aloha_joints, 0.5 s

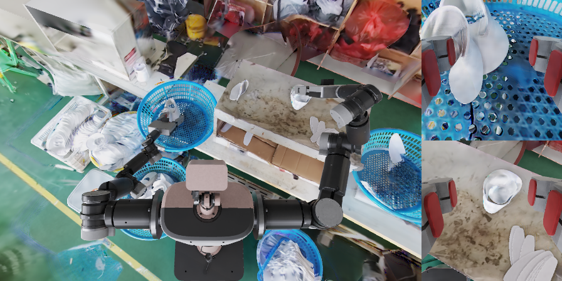R joints 6 69 -122 91 48 -125 -144, 545 -462 197, 67 0 -74, 0 -100 0, 106. L joints -117 -96 125 -40 33 18 -57, 747 247 -327, 79 -20 -58, -23 -97 3, 106. Camera -165 -9 1028, 47 0 -88, 0 -100 0
[-2.040, -1.679, 2.186, -0.703, 0.583, 0.307, -0.991, 1.00, 0.096, 1.196, -2.137, 1.588, 0.842, -2.174, -2.513, 1.00]

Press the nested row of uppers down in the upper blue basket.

[-2.096, -1.753, 2.069, -0.560, 0.733, 0.236, -1.038, 1.00, 0.096, 1.196, -2.137, 1.588, 0.842, -2.174, -2.513, 1.00]
